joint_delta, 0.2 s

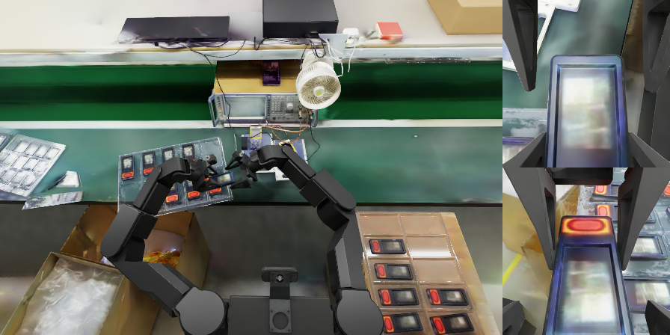R joints -83 1 67 -50 -90 58 53, 488 164 896, -23 85 -48, 97 26 0, 84. L joints 80 -54 -63 83 102 -45 -71, 477 215 893, 17 -70 -70, -96 -26 2, 53. Camera -123 48 1860, 56 3 -83, 2 -100 -3

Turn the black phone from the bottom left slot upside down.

R500500500500500500500501 L507498501506499501500488
